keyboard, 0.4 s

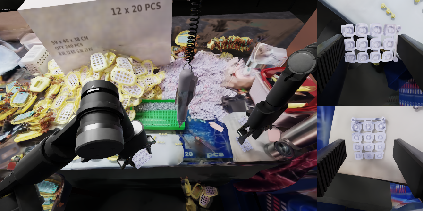R 325 552 221, 4 99 -13, 96 0 29, 54. L -80 512 144, 6 100 -1, 78 -4 63, 59. Camera 597, -3 82 57, 100 4 0

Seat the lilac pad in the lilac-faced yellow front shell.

R> z3 L> a112 f35 w51 q29 j1 x4
